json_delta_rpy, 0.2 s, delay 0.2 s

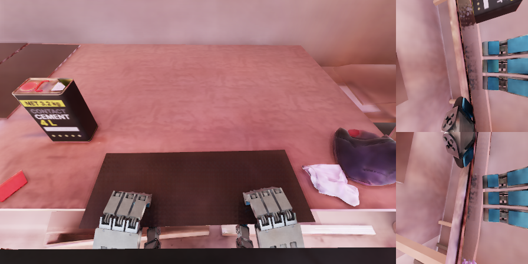R 342 -152 19, 73 10 -68, -66 39 -65, 35, tips -100 -64 137, -99 -111 135, -74 -129 133, -48 -145 129. L 336 145 19, 74 -4 -67, 64 37 68, 34, tips -101 65 136, -97 112 133, -70 126 131, -42 138 124. Base. Head 0 47. Camera 128 1 603, 68 -1 -73, -1 -100 1

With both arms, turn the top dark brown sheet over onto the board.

{"right": {"position": {"x": -0.2, "y": 0.3, "z": 2.0}, "rotation": {"roll": 0.0, "pitch": -0.5, "yaw": 0.0}, "grip": 0.00, "thumb": {"thumb_x": 1.0, "thumb_y": -0.9, "thumb_z": -0.7}, "index": {"index_x": 0.6, "index_y": 0.9, "index_z": -0.7}, "middle": {"middle_x": 3.3, "middle_y": 5.7, "middle_z": -4.9}, "ring": {"ring_x": 13.1, "ring_y": 26.1, "ring_z": -32.7}}, "left": {"position": {"x": -0.2, "y": -0.8, "z": 2.3}, "rotation": {"roll": 0.0, "pitch": -0.5, "yaw": -0.1}, "grip": 0.00, "thumb": {"thumb_x": 1.4, "thumb_y": 0.7, "thumb_z": -0.7}, "index": {"index_x": 0.8, "index_y": -1.3, "index_z": -1.2}, "middle": {"middle_x": 3.6, "middle_y": -6.5, "middle_z": -6.3}, "ring": {"ring_x": 9.8, "ring_y": -20.3, "ring_z": -31.0}}}
